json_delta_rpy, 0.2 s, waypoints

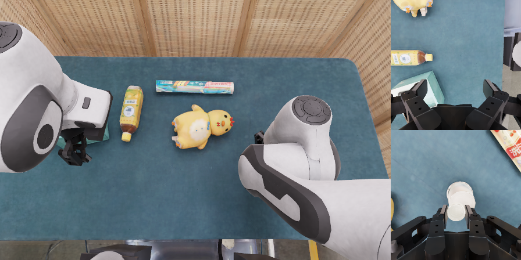R 361 -199 134, -1 -1 -100, -82 -57 2, 27. L 328 253 312, -2 2 -100, -100 2 2, 85. Camera 148 2 867, 37 2 -93, 7 -100 1

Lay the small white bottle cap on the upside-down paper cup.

{"right": {"position": {"x": -12.5, "y": -4.8, "z": 3.6}, "rotation": {"roll": 0.4, "pitch": -0.5, "yaw": 1.1}, "grip": 0.00}}
